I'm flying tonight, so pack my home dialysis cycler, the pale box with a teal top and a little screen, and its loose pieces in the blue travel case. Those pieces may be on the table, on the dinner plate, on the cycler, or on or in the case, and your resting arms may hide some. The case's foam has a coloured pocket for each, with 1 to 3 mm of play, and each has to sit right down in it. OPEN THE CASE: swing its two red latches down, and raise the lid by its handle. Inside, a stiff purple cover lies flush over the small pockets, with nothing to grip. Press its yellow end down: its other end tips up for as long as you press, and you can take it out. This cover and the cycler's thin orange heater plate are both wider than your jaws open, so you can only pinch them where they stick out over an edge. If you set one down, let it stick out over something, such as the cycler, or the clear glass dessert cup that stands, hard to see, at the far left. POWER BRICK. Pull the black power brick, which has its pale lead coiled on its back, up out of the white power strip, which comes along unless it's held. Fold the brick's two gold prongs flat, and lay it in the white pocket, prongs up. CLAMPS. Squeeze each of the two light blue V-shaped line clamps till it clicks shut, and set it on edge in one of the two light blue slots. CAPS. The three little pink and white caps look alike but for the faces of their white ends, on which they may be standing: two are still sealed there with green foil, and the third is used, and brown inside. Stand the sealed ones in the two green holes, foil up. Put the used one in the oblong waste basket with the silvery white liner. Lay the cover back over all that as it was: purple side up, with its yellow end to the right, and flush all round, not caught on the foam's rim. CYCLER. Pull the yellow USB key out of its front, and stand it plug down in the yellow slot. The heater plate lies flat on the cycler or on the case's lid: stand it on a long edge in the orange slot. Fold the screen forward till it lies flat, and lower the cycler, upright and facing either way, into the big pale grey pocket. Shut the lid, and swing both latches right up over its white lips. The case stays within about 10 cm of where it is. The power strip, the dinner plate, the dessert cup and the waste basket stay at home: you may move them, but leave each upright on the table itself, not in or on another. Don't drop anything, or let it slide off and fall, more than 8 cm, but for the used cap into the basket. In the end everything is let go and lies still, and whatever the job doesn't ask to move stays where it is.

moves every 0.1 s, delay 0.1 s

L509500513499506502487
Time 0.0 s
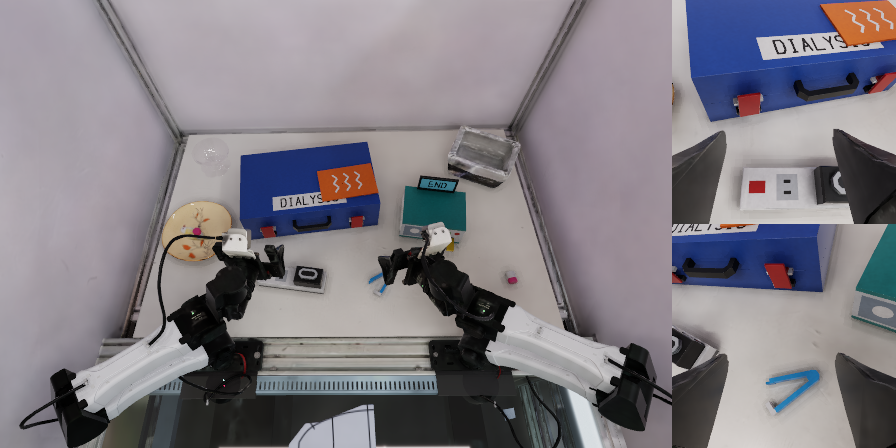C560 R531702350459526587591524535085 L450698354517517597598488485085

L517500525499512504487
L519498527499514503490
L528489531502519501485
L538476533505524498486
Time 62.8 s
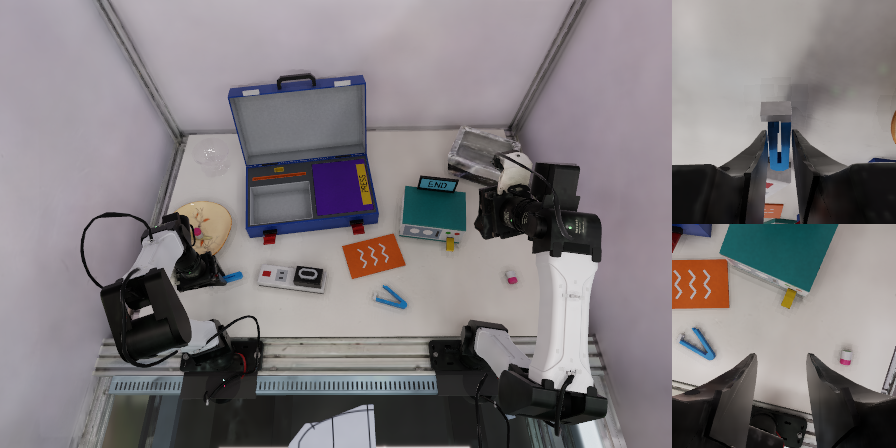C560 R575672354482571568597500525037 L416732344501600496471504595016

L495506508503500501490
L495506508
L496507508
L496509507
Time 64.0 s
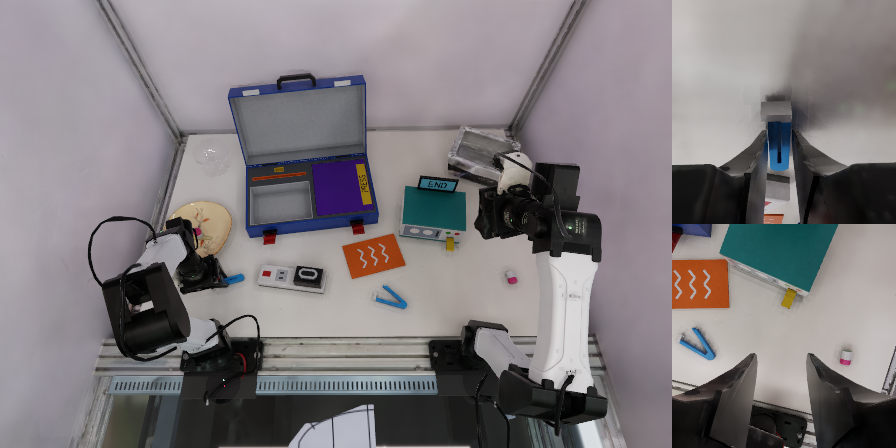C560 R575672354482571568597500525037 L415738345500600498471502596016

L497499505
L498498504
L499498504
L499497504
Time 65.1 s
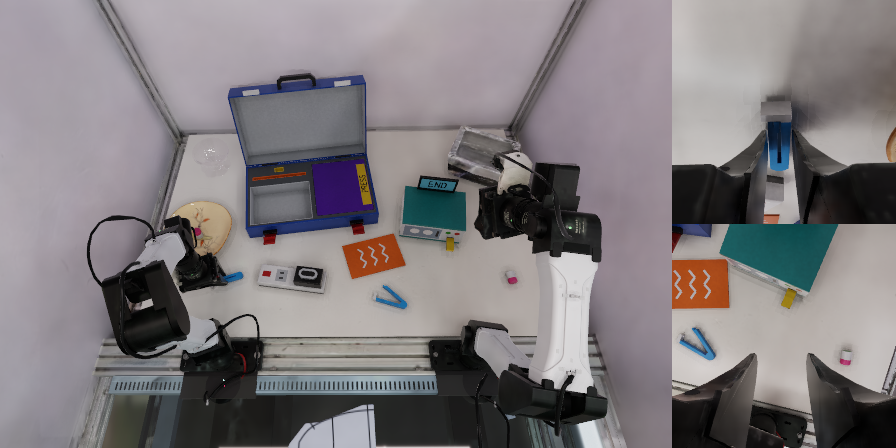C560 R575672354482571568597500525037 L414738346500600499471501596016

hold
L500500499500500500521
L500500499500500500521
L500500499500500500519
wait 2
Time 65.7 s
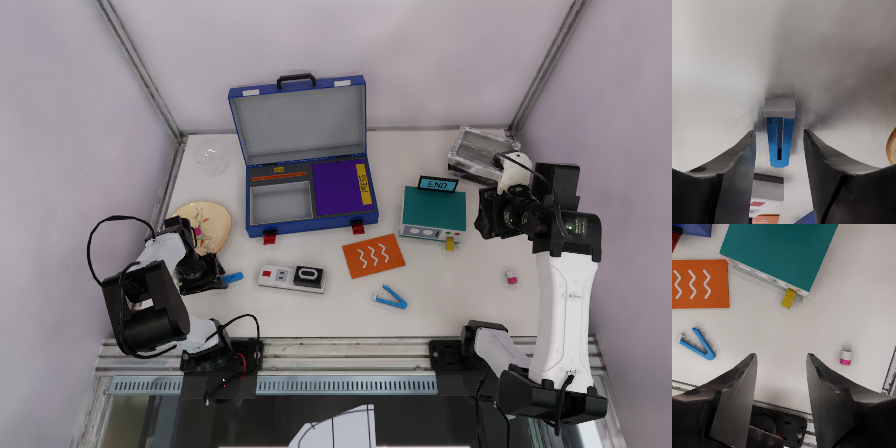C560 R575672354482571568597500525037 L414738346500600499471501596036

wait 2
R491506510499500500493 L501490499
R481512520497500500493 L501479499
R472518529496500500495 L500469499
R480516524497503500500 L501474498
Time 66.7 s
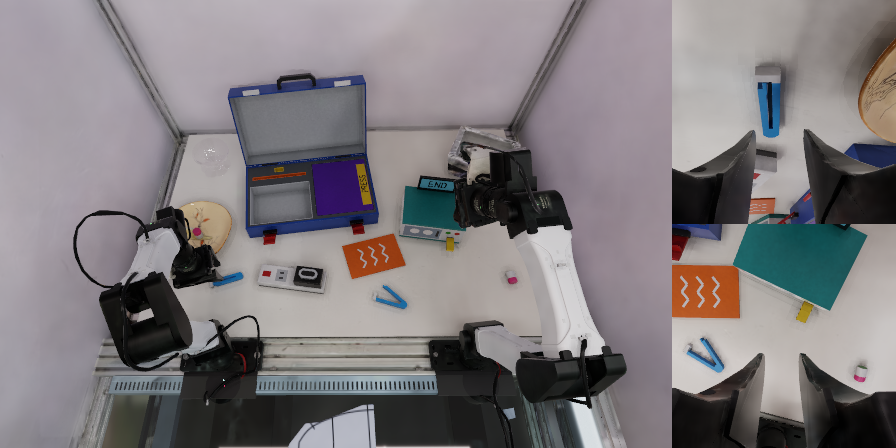C560 R564680363482576562596500528025 L414728348499600503471497596036

R483513527499505500492 L517484507505507499500
R482513527499505500493 L521487510506509498500
R474516532498504500495 L526485516509512498500
R479511525499504500500 L521487514508509498500
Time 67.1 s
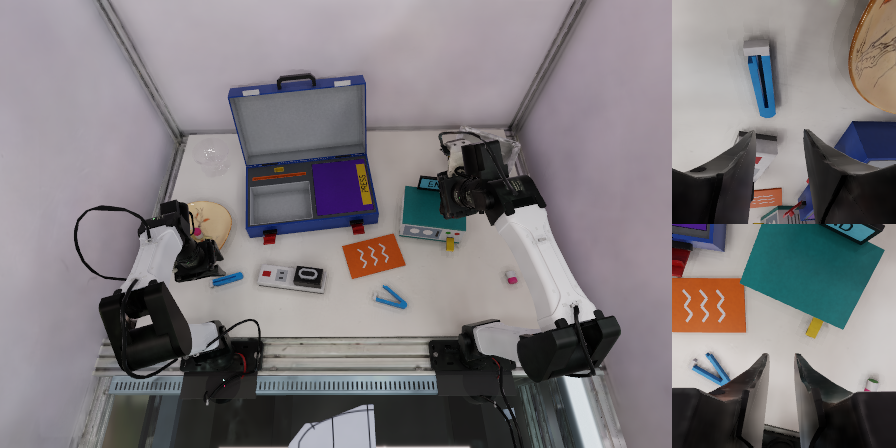C560 R558686370484579559596500526017 L417723350498600507479493597036

R480507527501504500492 L521486517510509498500
R478500530503504501492 L521486521512509498500
R472502536502504501495 L525483527514512498500
R478502529502503501500 L520485524513509498500
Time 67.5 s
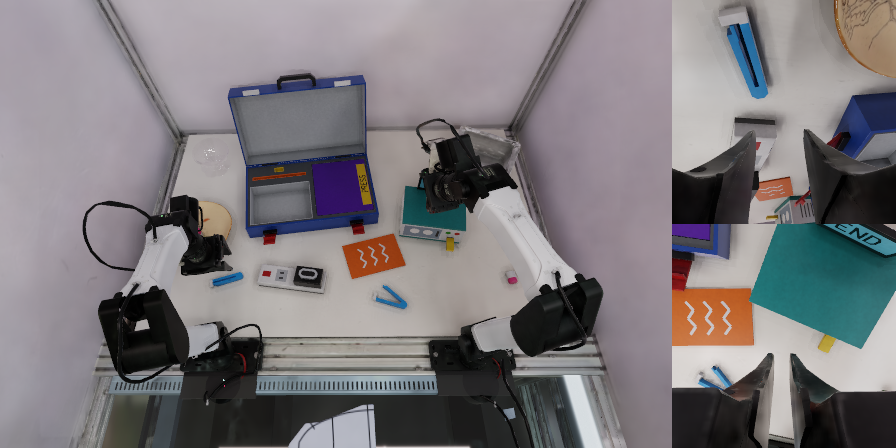C560 R552692377485582555597500525010 L422721353499599513488487598036

R478505527501503500500 L520485525513509498500
R478504527501503500500 L521485525514510498500
R472505534501503500500 L526483528516513498500
R477504527501503500500 L521485525514510498500
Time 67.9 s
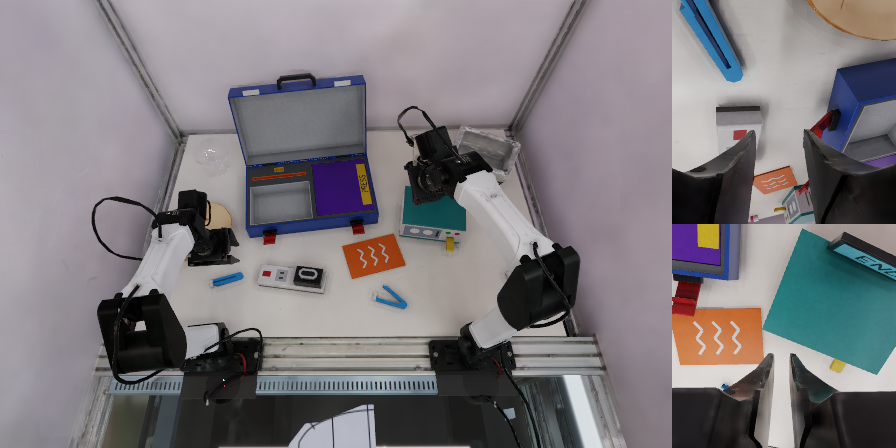C560 R546696384487584553597500524010 L426718358500598521495479598036

R478507526500503500490 L521485526514510498500
R477505526500503500490 L522485527515511498500
R472505533500503500500 L527484530517514498500
R478505524 L523486526514511498500
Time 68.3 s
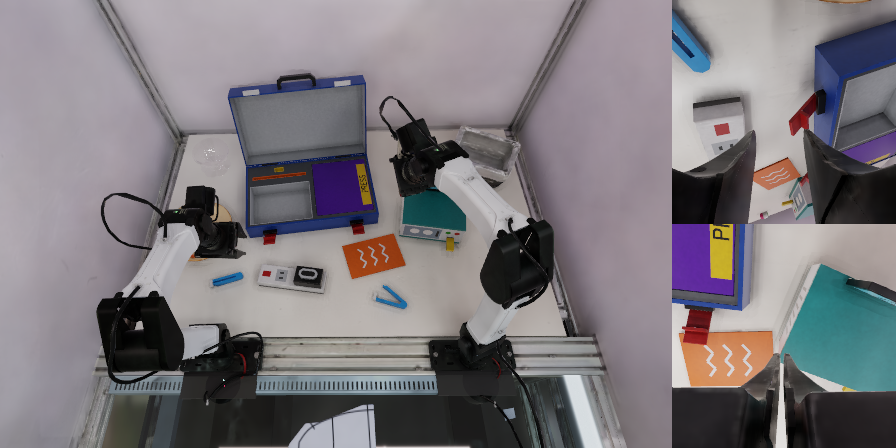C560 R538701394488585551597500523000 L432716363503595531506469595036

R479509521498503499500 L523486527515511498500
R479508521498503499500 L524486528515512498500
R473508529498503499500 L528486531516514498500
R479509519498502499500 L523488526513511497500
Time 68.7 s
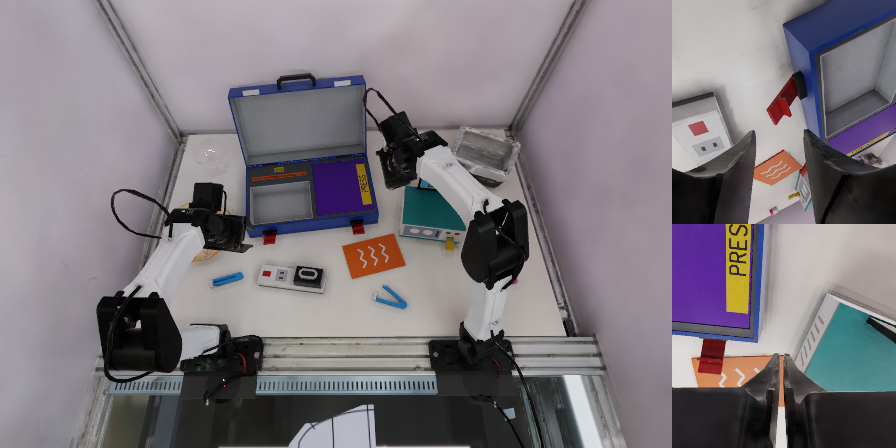C560 R530705402488586549597501522000 L437714368506592540515460590036

R480513516496502498500 L523487527514511497500
R480512515495502498500 L525485528516512497500
R474510525496503498500 L530484531517515498500
R481509516496502498500 L526487526514512497500
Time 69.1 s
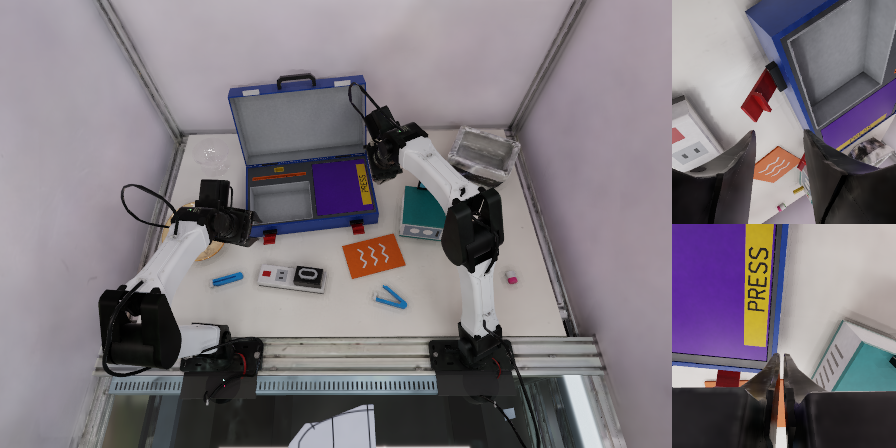C560 R525709409489588547598501522000 L440713372509588546522453586036

R483514511494502497500 L529485530517514497500
R484514509493502496500 L533482535520517497500
R486506509496502498500 L541480541523521498500
R493506499496502497500 L545480543525523498500
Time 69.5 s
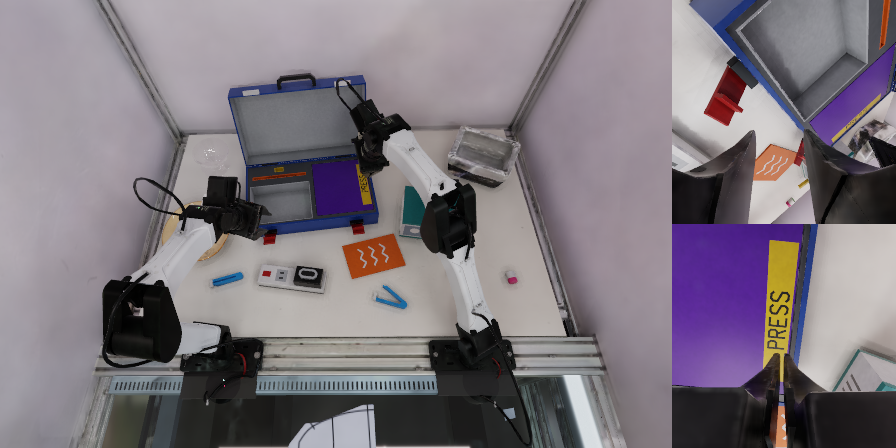C560 R516713419488588546598502521000 L447712379516583554533444576036

R502505486494501496500 L546478545527523497500
R503497489497501497500 L546475545528523497500
R501495494 L546475546529523497500
R500495495 L547475546529524496500
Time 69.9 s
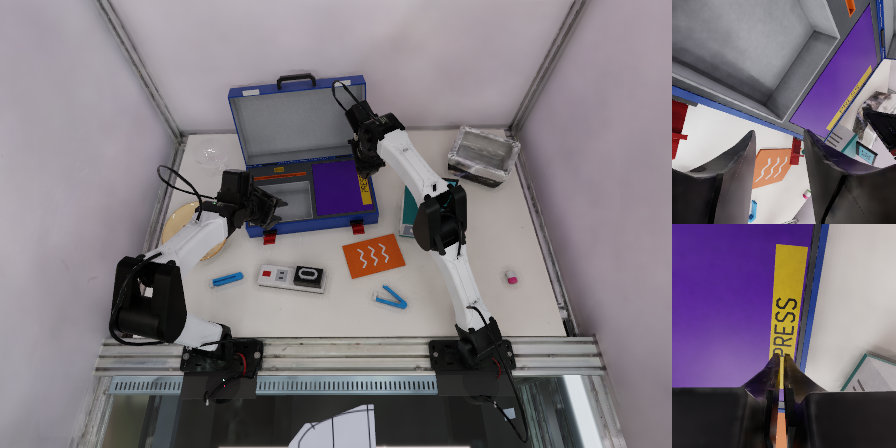C560 R515716418490590542598501521000 L457712389526574562546434559036

R500495497 L537476535524519496500
R499497498 L535477531523518496500
R500498499 L534476528522517496500
L536477528522517496500
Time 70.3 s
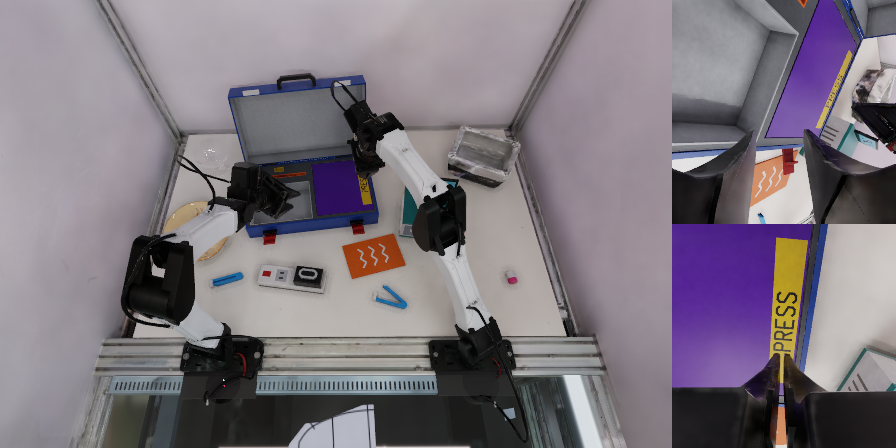C560 R515715417492591542598500520000 L464712398537564568553426541036

L530480521518514496500
L527480518517513496500
L525479516516512496500
L525479517516511496500
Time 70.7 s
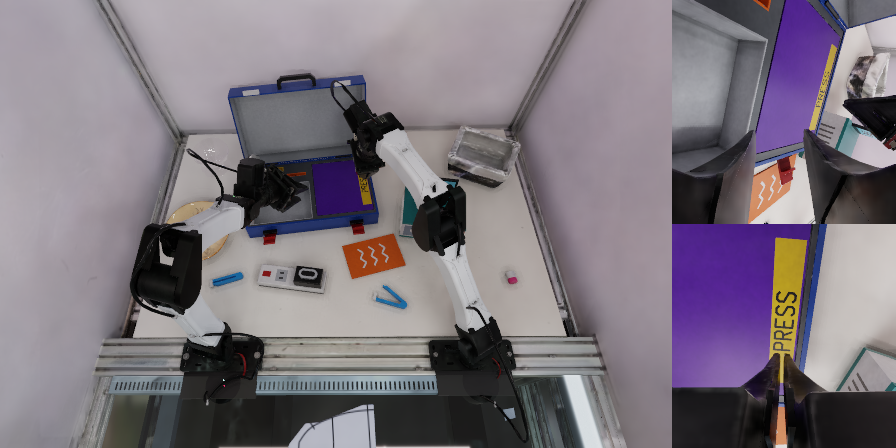C560 R515715417492591542598499520000 L469712403543557570556422528036

L525481515514511497500
L524481513513510497500
L523481512513510497500
L522482511513510496500
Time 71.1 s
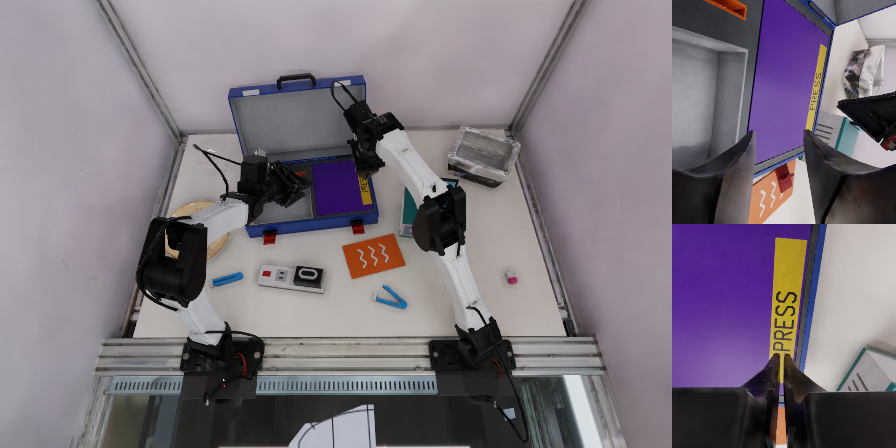C560 R515715417492591542598499520000 L472712406547553570558421521036

L521483510512510496500
L519483508511509496500
L517482507510507496500
L516481505510506496500
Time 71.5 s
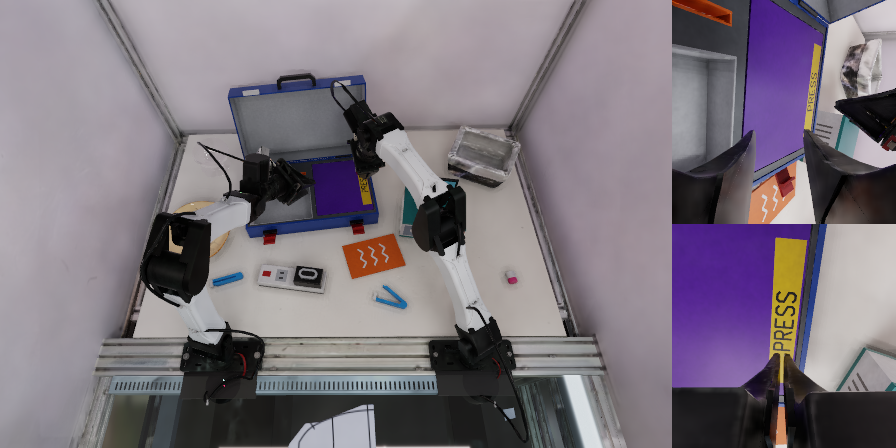C560 R515715417492591542598499520000 L474712408550551570558420516036

L515482505509506496500
L515483504508506497500
L514484504508505497500
L513485504507505497500
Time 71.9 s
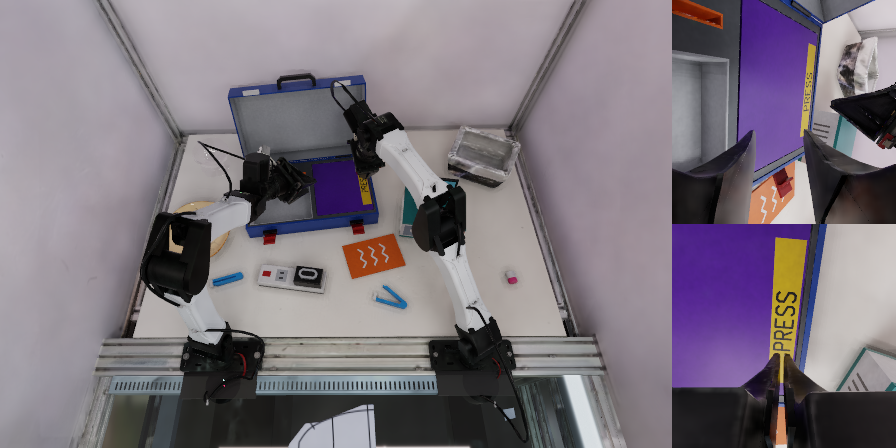C560 R515715417492591542598499520000 L475711408552548571558420513036

L508489503506503498500
L504494503503501498500
L501497502
hold
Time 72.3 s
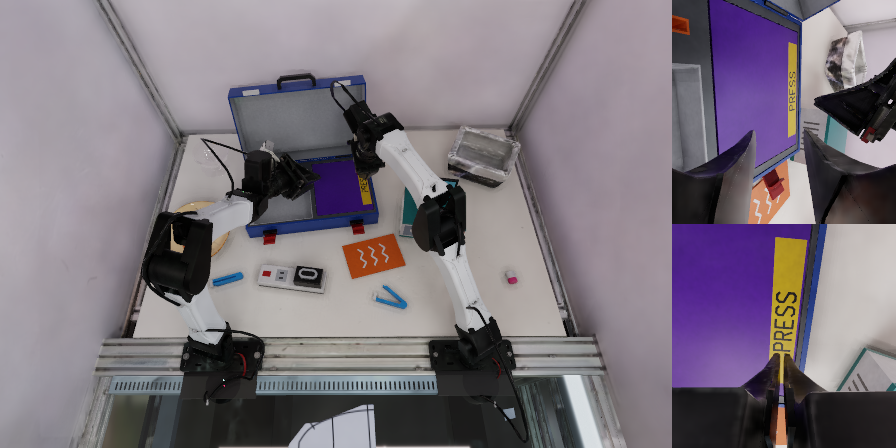C560 R515715417492591542598499520000 L478707409555543571556418506036

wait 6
L499502499
hold
L499502499
R503510501 L499502499
R505521502500501500500
R505519503 L499502499
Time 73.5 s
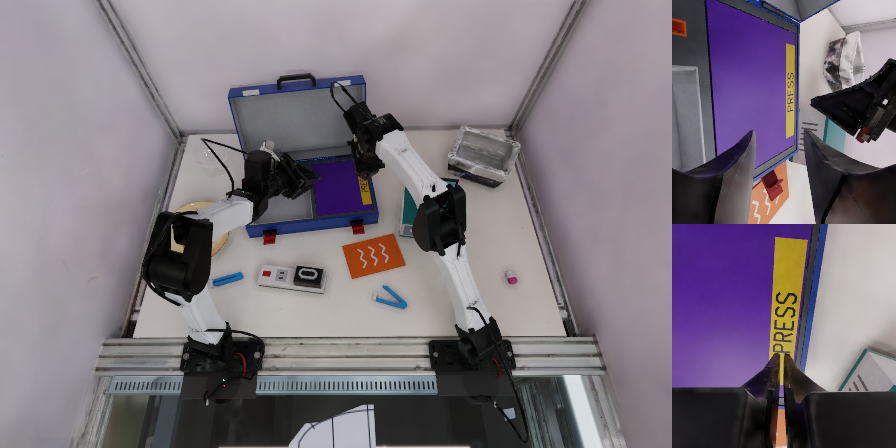C560 R516718417493591540598499520000 L478707409555543572556417506036

R501514507503501502500
R499508510505501503500
R500510508504500503500 L499502499
R500507508504500502500
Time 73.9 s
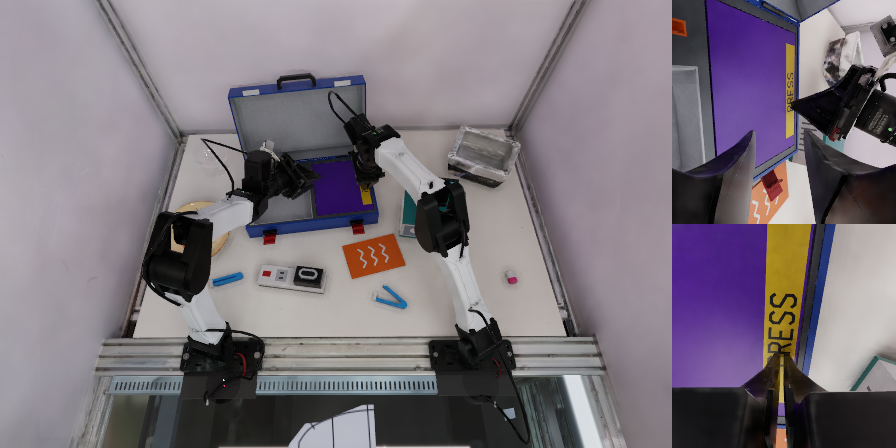C560 R516726416494592539598498520000 L478707409555543572556417506036

R499504508504500503500
R499501508503501502500
R500502508503501502500
R500504507
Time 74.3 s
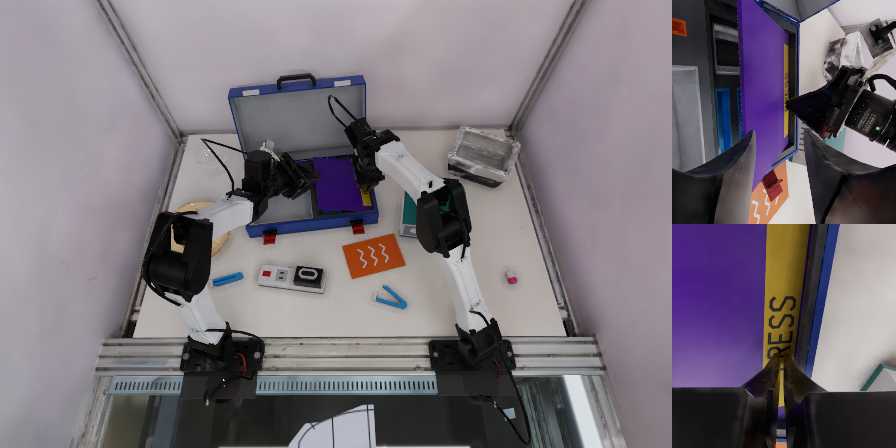C560 R516728416493591540598499520000 L478707409555543572556417506036

R500506506
R500508505
R500507504
R501506504
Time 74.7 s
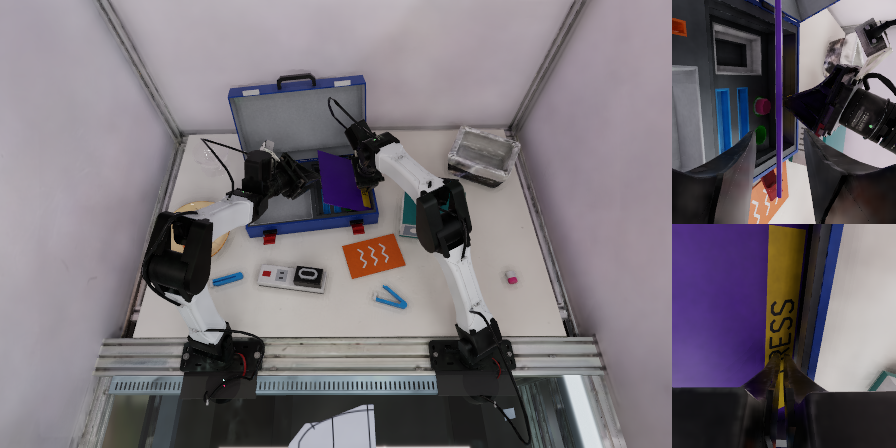C560 R516730417493591541598499520000 L478707409555543572556417506036

R501504504
R500504504
R500504503
R500504503
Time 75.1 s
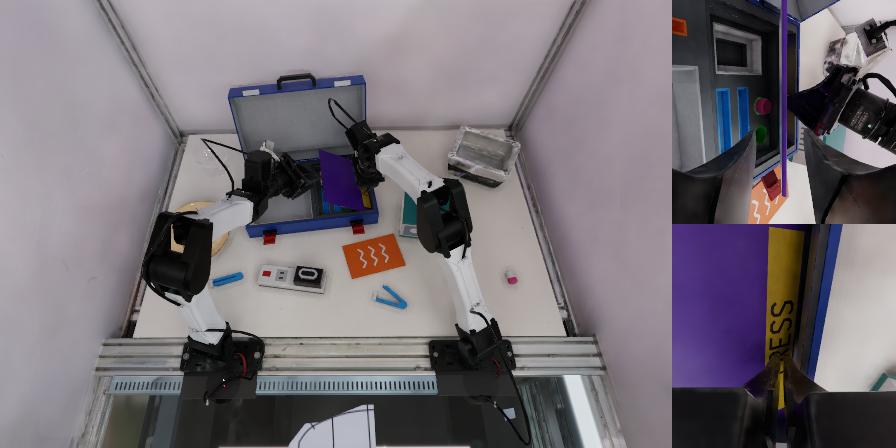C560 R516730417492591542598499520000 L478707409555543571556417506036

R500504503
R500504503
R500504503
R500504502
R500504500
R500504499
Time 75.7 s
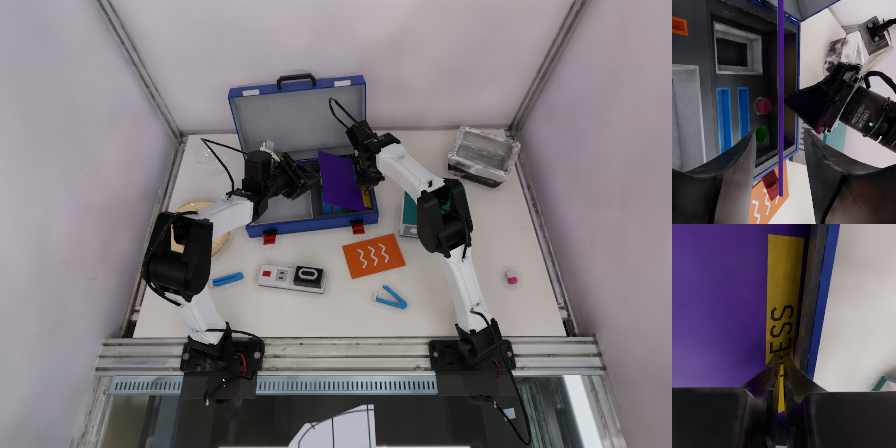C560 R516730418492590543598500519000 L478707409555543571556417506036

R500505499
R500505499
R500504499
R500504499
R500504499 L506503508
R500504499 L512507514501501499500
R500504499 L514507515
R500504499 L516503519503501498500
R500504499 L515491522506500497500
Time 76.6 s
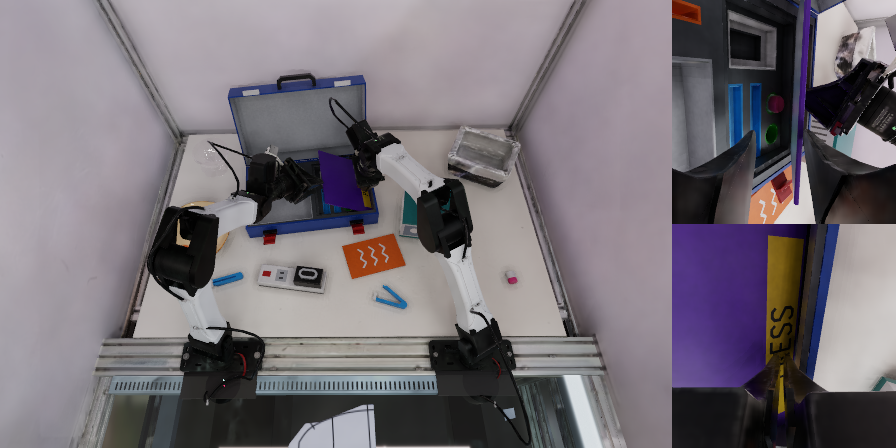C560 R516730418492590543598500519000 L480713409555547569557418510036

R499504498 L516490522506501497500
R499504498 L517493520505501498500
R500504498 L512490518505500497500
R500504498 L509488518506500498500
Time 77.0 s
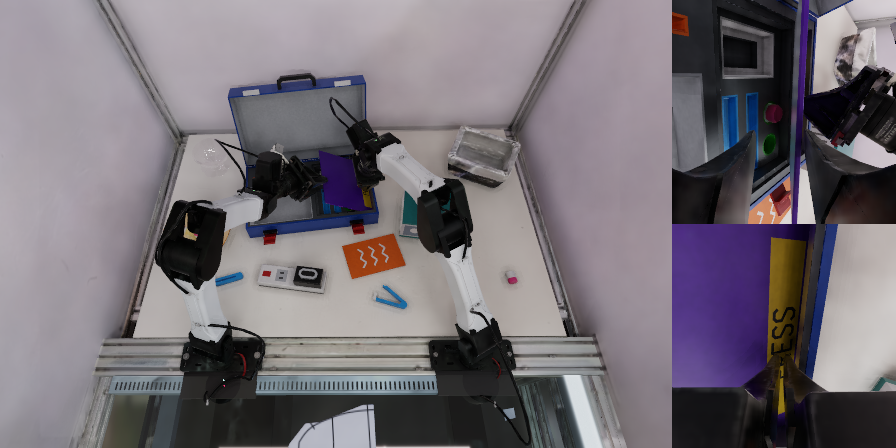C560 R517730418492590543598500519000 L483715412556546568557418509036

R500504498 L509488518506499498500
R500503498 L509488519506499498500
R501503498 L510489519506500498500
R501503499 L509488517506500498500
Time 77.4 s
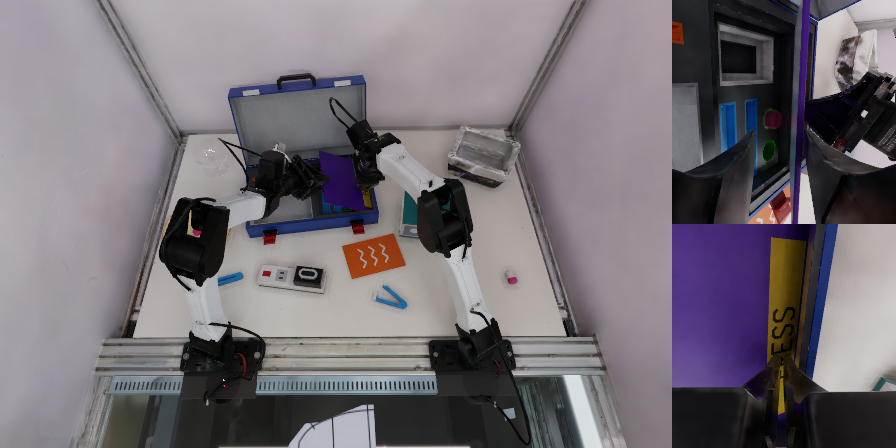C560 R517730418492590543598500519000 L484716414556546568557418509036

R501503499 L507487516506500497500
R501503499 L506486513506499498500
R500503499 L506486513506499498500
R500503498 L505486513506499498500
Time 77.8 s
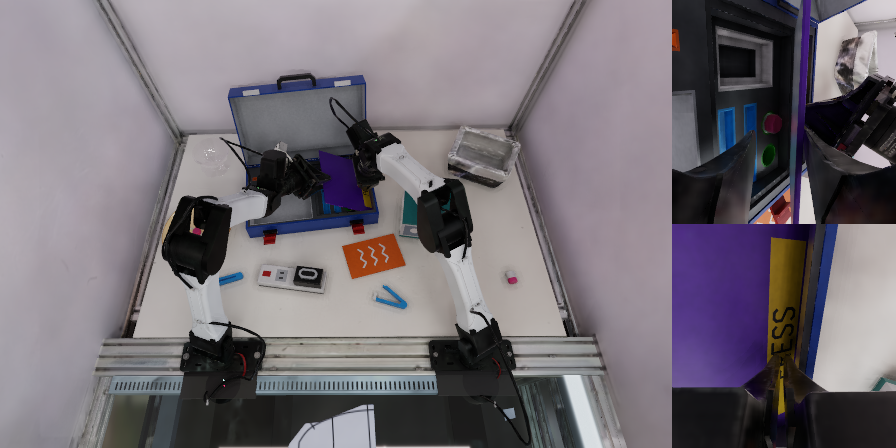C560 R517730418492590543598500519000 L485717415556546568557418509036

R500503499 L505486512505500498500
R501503499 L505487511505500498500
R501503499 L503490507504500498500
R501503499 L502494503
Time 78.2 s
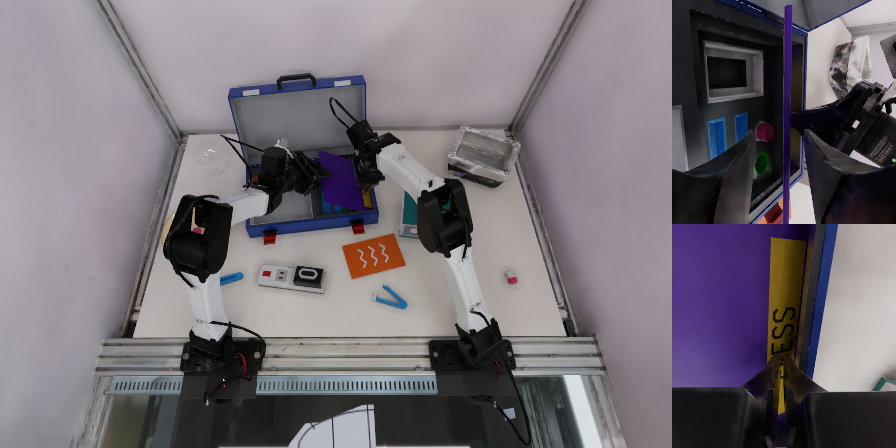C560 R517730418492590543598500519000 L486714417557543570556417506036

R500503499
R501503499
R500503499 L500502499
R501503499 L500502499
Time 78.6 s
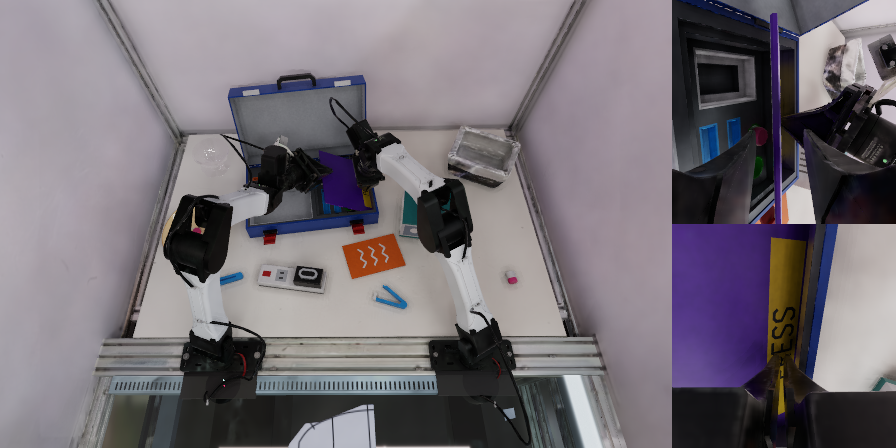C560 R517730418492590543598500519000 L486713418557541571555416504036

R500503499 L500502499
R501503499
R500503499
R501503499 L499501499499500500465
R500503499 L499501499499500500465
R501503499 L499501500499500500478
R500503499
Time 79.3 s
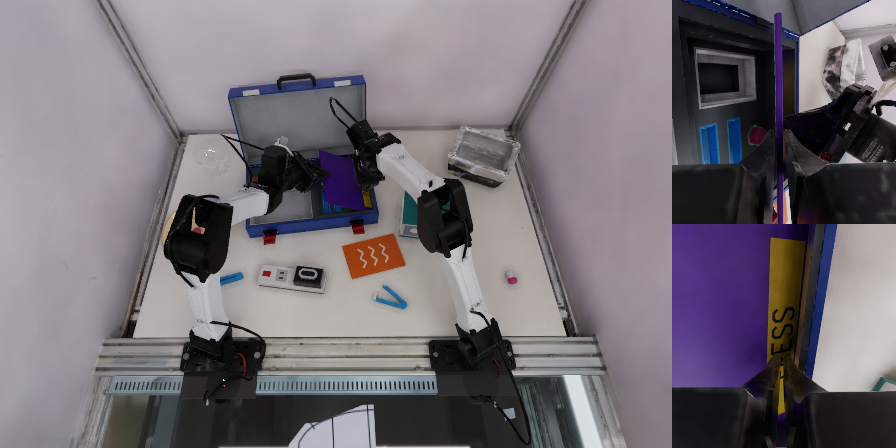C560 R517730418492590543598500519000 L486713418557541571554416505005

R501502499
R500502499
R500502499
R500502499
R500502499
hold
hold
R500502499
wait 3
R500502499
R500502499
R500501499
R500501499
R500487498
R501473498
R506461492 L498500500
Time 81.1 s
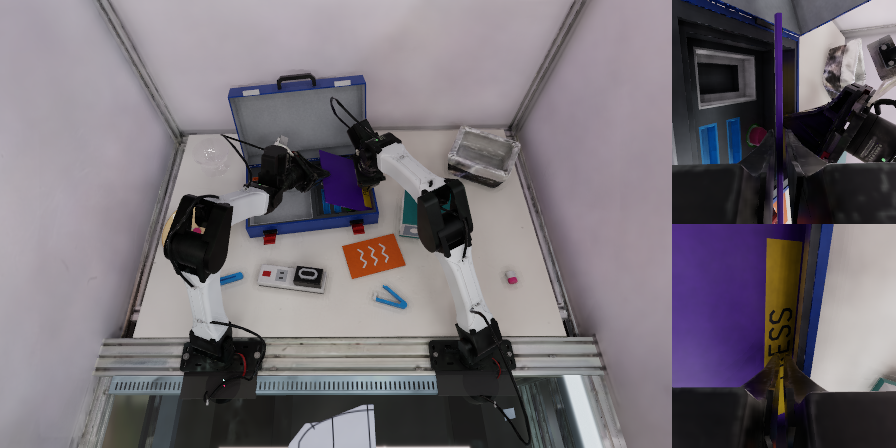C560 R517731418492590542598500519000 L486713418557541571554416505005

R512449486502499501500 L495499500
R511449488504499501500 L495499500
R518443480506499502500 L492494499
R525437476510499502500 L488490498
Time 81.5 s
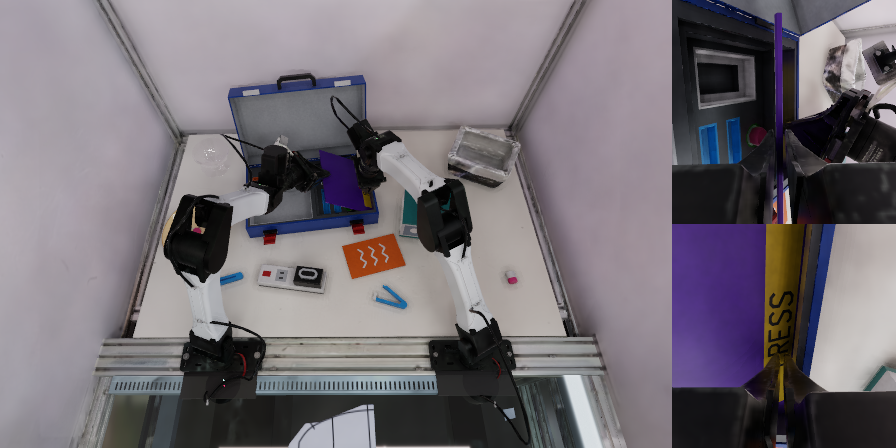C560 R518730415492592537598501519000 L486713418557542571554416505005

R532433472512499502500 L484485497
R529435484513499500500 L485485497
R524445498513499498500 L486486497
R523450499514499499500 L482481497
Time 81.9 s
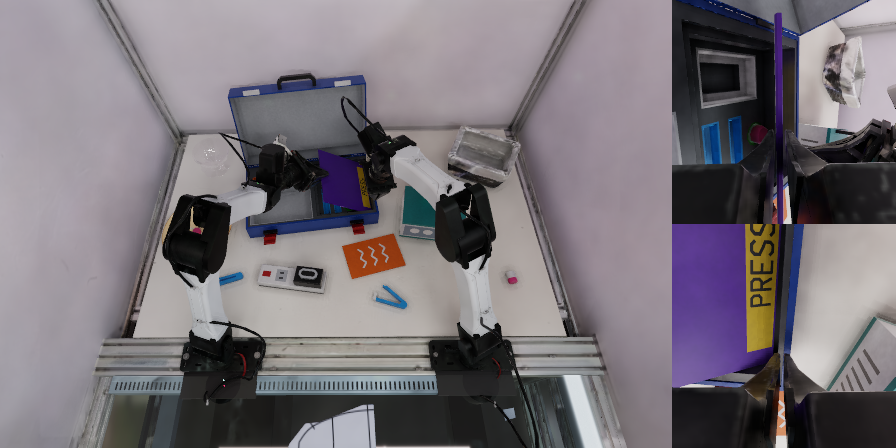C560 R523722405490592538598503519000 L485712418558542570554416505005

R526452487513498499500 L477476496
R531443479515498500500 L473471495
R523436492518498502500 L476473495
R522432496520498503500 L473471495
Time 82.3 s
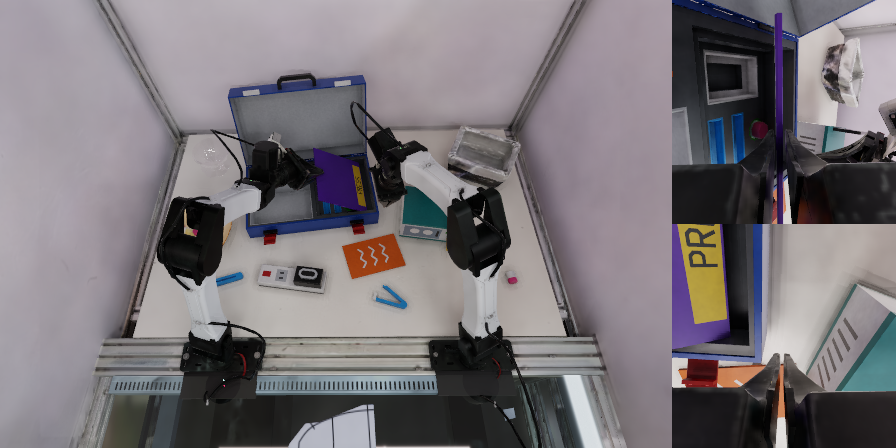C560 R530721397492593536598501519000 L481709418558543570555416506005

R523438493519498503500 L470470494502499501496
R529445483516497501500 L465467492
R524450488515498501500 L471471493
R522446489516497502500 L469470491504500499496
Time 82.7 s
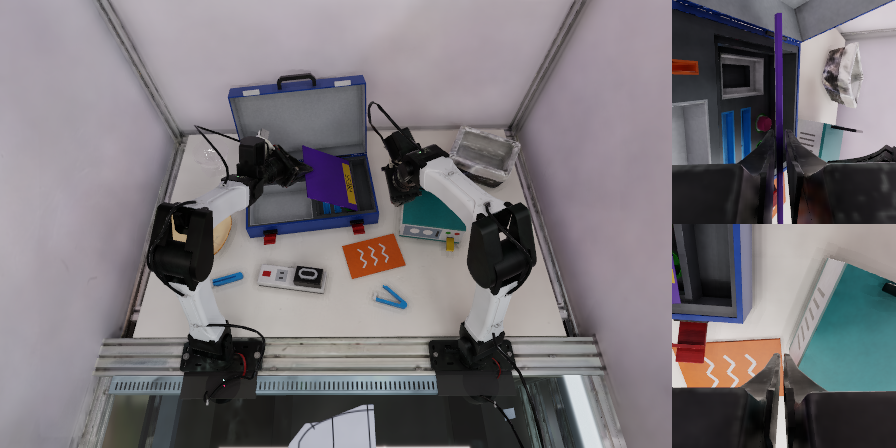C560 R537712392491590542598501519000 L473705417555545570556418509005

R523447485516497502500 L468468490505502498496
R528448478515497502500 L461464487506502498496
R522452485515497502500 L470467488506502498496
R522450483515496502500 L470472486506503498496
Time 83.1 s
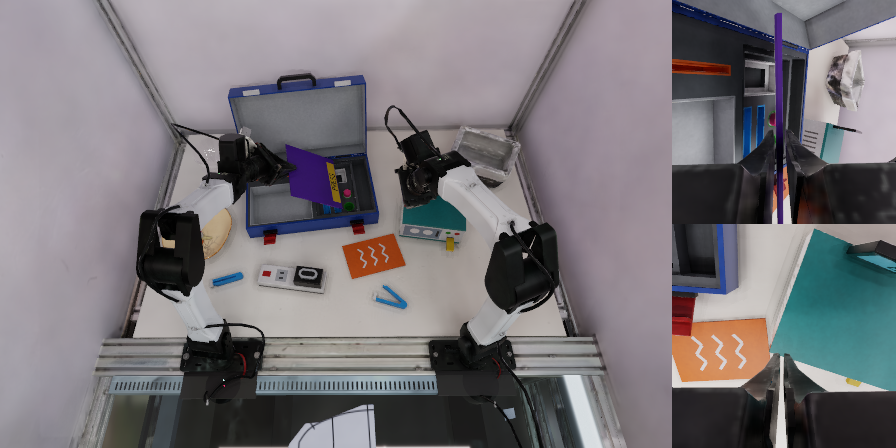C560 R544706386490587547598501519000 L461701416553547571556418512005

R523454479513496501500 L472480483505505498496
R528455472512496501500 L464485481504505498496
R523459479512497501500 L471486483504504498496
R523457477513496501500 L471488481504504498496
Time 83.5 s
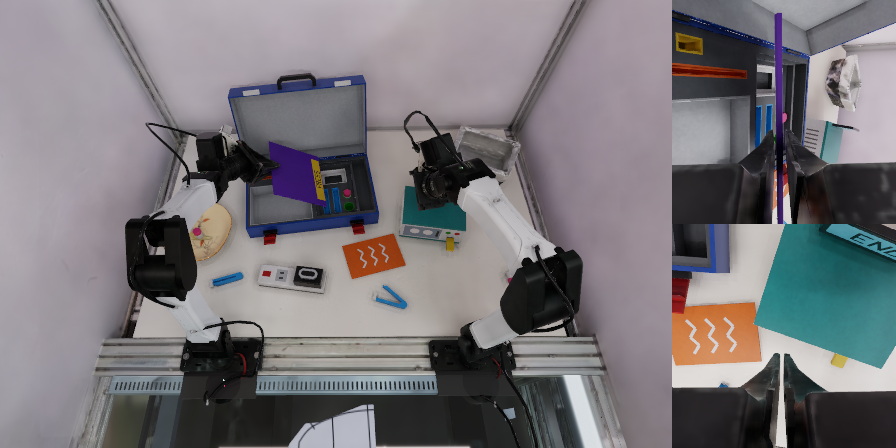C560 R550699381488584552598502519000 L450698415552546572556418511005

R523459475512496500500 L473490479504506498496
R528460469511496500500 L467493477504506497496
R522463475511496500500 L474493480504505498496
R523462474511496500500 L478495481504505498496
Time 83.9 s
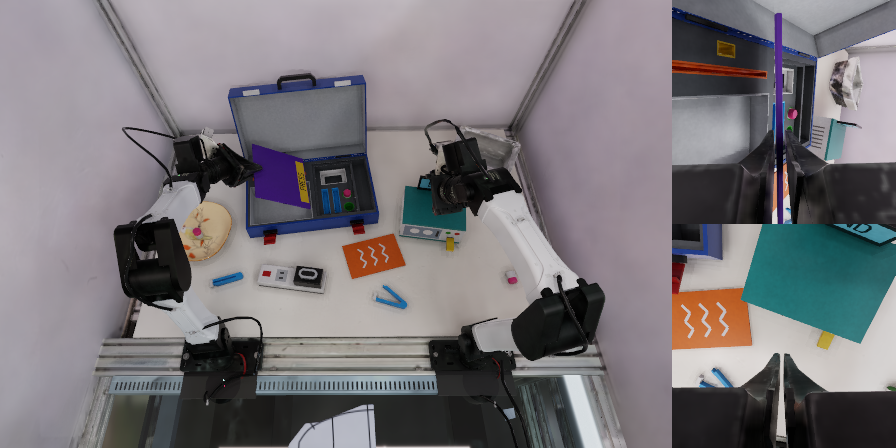C560 R556693375487582556598503520000 L441698413552545572556418511005

R523464472511495499500 L485497481504506498496
R528463467510495499500 L483499481504506497496
R529461464511495499500 L483501481503505497496
R527460463512495499500 L483501484503504498496
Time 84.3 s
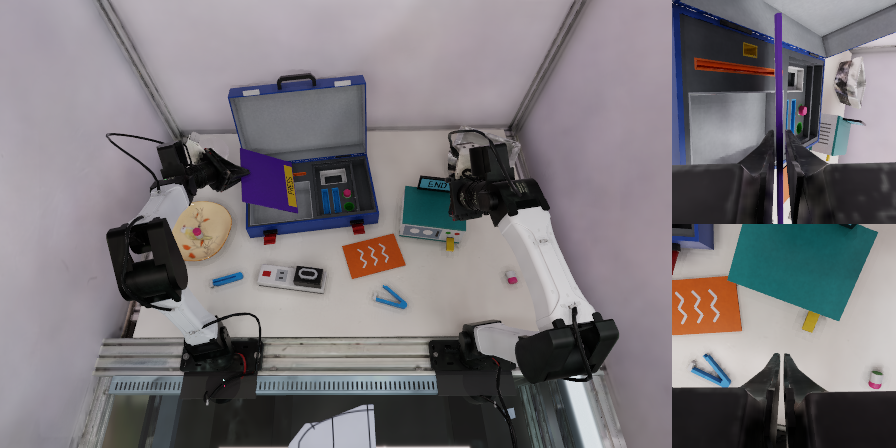C560 R564686367486579560598503519000 L431700411552545573556418511005

R522463467511494499500 L489501485503505498496
R518464471511493499500 L493503485503506497496
R515464474511493498500 L498502486502506497496
R514462475513493498500 L502502488501505496496
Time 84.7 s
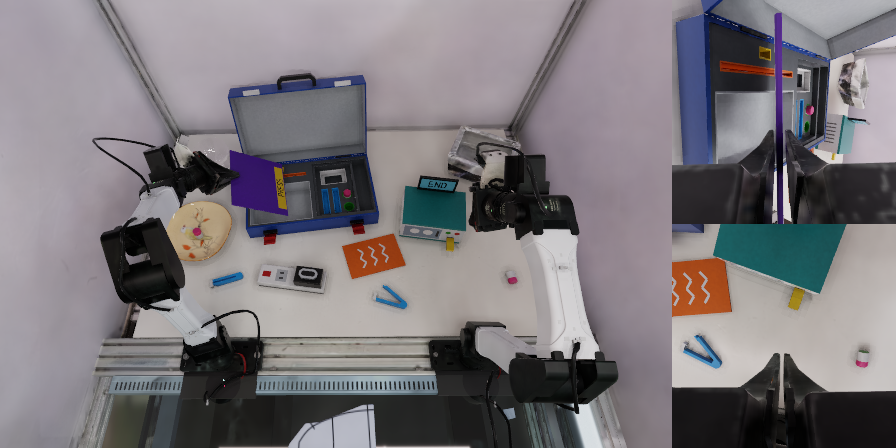C560 R573681359485578561598504518000 L424700409551544574557418509005

R507465481513493497500 L506509489501505496496
R502469486512493497500 L507517490501504496496
R497473491511493497500 L506518491501504496496
R497475494511494497500 L505513494502504497496
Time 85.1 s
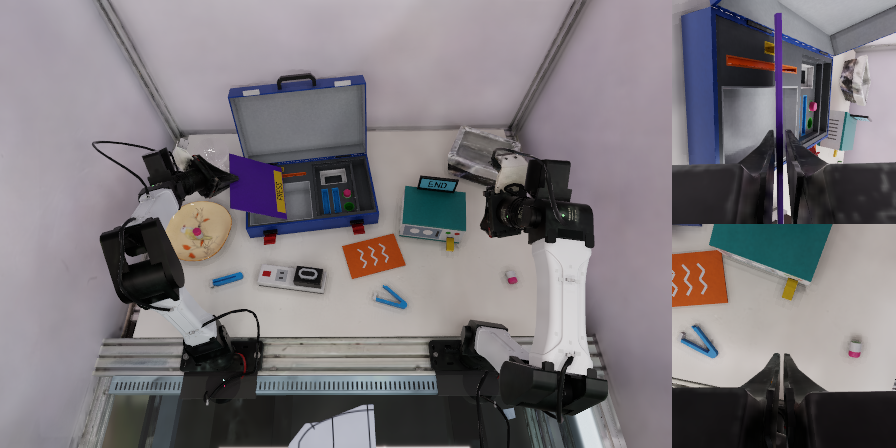C560 R576678355483577562598505520000 L424703408553545572556418509005

R498476496511496497500 L503506496503503498514
R498475496511496496500 L503506495502503498505
R499477497510497497500 L501508494502503498511
R500484498508498498500 L500509494502503498500
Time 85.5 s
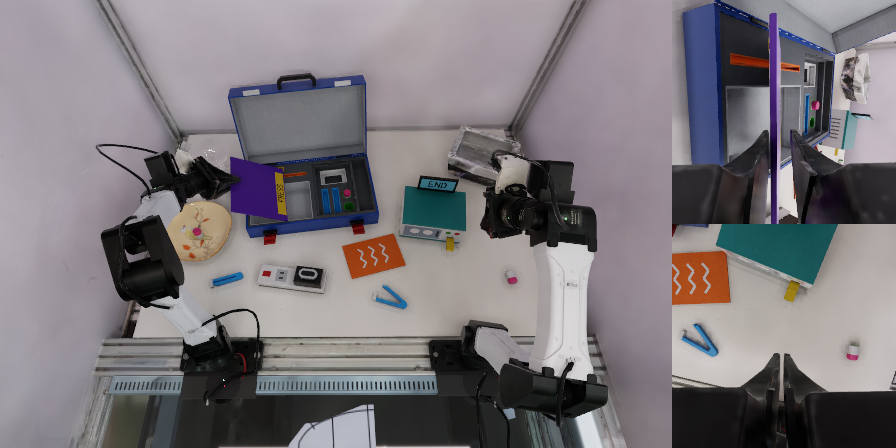C560 R575675354482574565597503523000 L424705408554544572556418509013

R500494499503499499500 L499513493502503498512
L497517493502503498508
R501503502 L497520493502503498512
R501503502 L497521493503503498508
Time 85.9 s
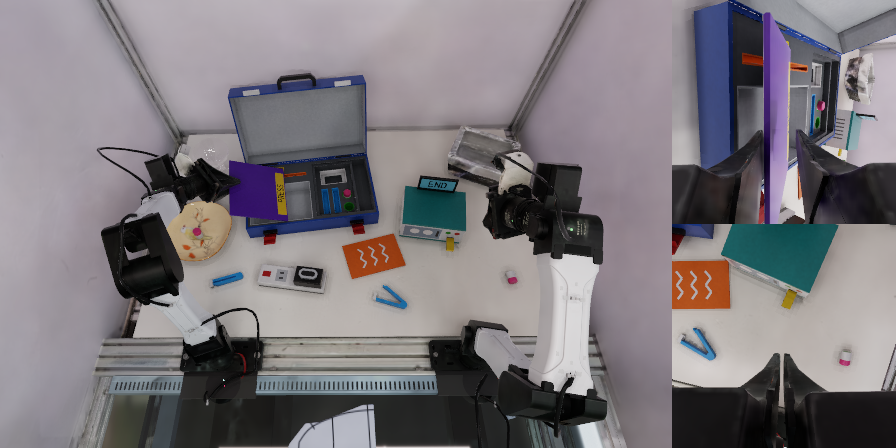C560 R575671353482570569597500525000 L423709408553545572556418510024

R501502501 L498520493503503498507
L499517494504503498500
L500515495504503498500
L501515495505503498500
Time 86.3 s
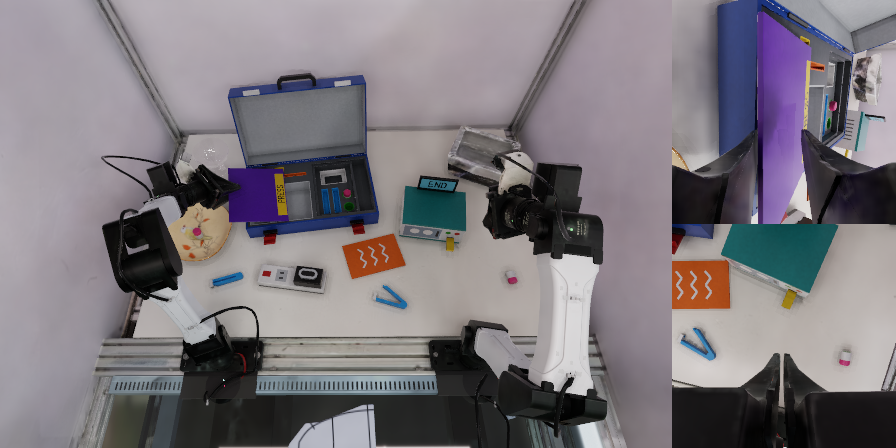C560 R575671353482570569597500525000 L421715407553546571556418511032

L501515494505503498500
L501516494504503498500
L501515494504503498500
L501514495504503498500
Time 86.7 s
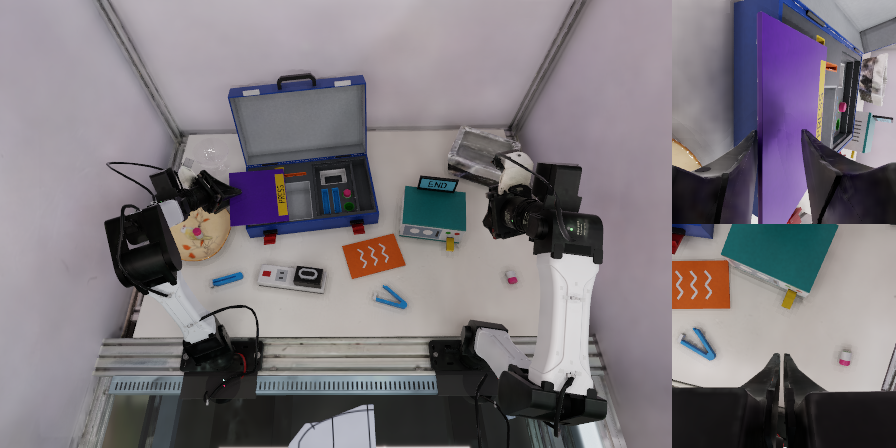C560 R575671353482570569597500525000 L421721407553546571556418511032

L501514494505503498500
L501513494505503498500
L501508493504503498500
L500503492504503498500
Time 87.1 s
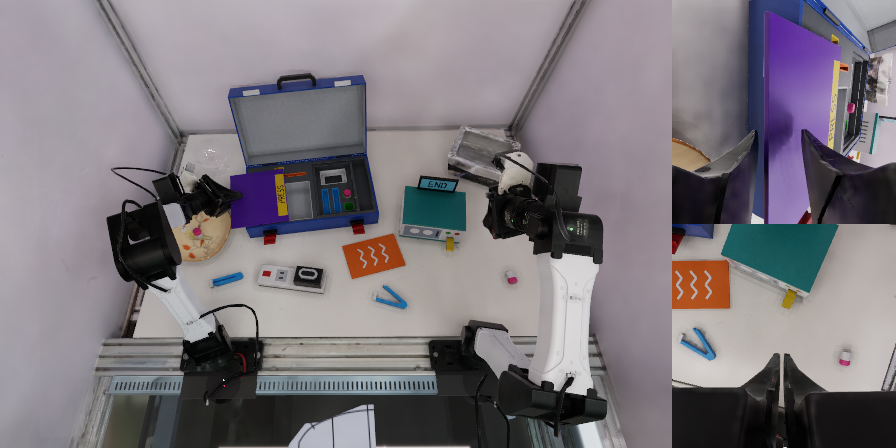C560 R575671353482570569597500525000 L420725407553545572556418510032

L497497487504503498500
L495494483503503498500
L495493480503503498500
L498492481502503498500
